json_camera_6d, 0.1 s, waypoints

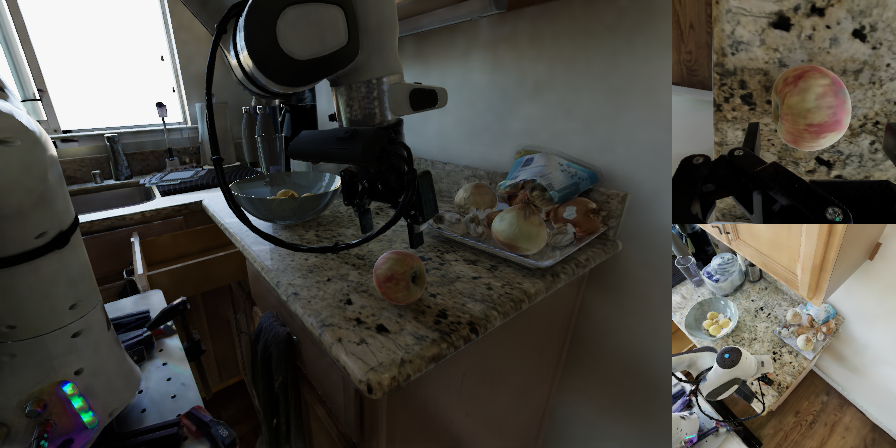R 80 23 475, 20 90 40, -64 -19 74, 88. Camera 305, -4 -93 -37
{"arm": {"position": [0.080, 0.023, 0.475], "rotation": [-0.740, 0.403, -0.538, -0.642, -0.186, 0.744], "gripper": 0.088}}

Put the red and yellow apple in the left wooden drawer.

{"arm": {"position": [0.098, 0.081, 0.504], "rotation": [-0.735, 0.409, -0.541, -0.647, -0.182, 0.741], "gripper": 0.088}}
